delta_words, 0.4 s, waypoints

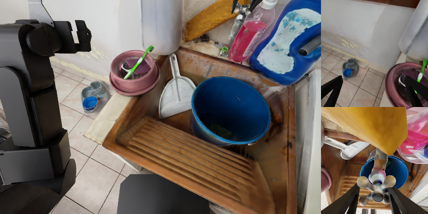R 250 233 477, 1 100 -7, 97 -3 -25, 45. L -247 243 368, 0 48 88, 100 1 0, 99. Base. Camera 742, 0 87 49, 100 0 0

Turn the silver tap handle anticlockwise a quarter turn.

R right 3 up 4 away 2 ccw 25 close 1 L right 0 close 1 B500500500
